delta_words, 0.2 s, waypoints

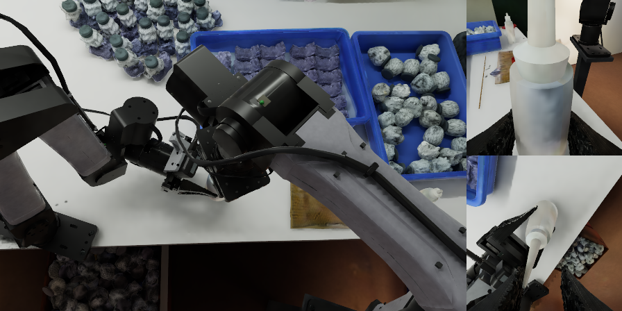R 31 507 160, -9 99 7, 43 10 -90, 34. L 26 627 177, 92 19 -34, -35 3 -94, 45. Camera 700, 9 93 35, 100 -9 0

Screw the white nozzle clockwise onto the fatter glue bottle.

R right 14 up 33 near 9 tipaway 8 ccw 1 tipleft 7 open 1 L left 2 down 9 near 4 tipnear 2 tipleft 2 close 45
